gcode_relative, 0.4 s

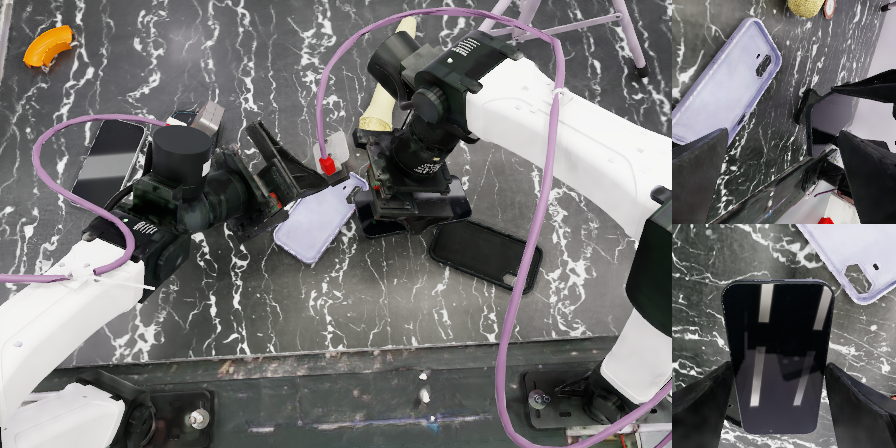R 251 -60 97, -22 37 -90, 97 15 -18, 72. L 266 78 105, 51 -63 -59, 16 -60 78, 89. Camera -5 35 798, 32 -1 -95, -5 -100 -1

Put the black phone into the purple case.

T1 G91 G1 X9.7 Y31.9 Z-1.4 A0.4 B-2.4 C10.3 S31.1
T2 G91 G1 X19.0 Y48.5 Z-4.3 A8.5 B-0.5 C-5.2 S90.2
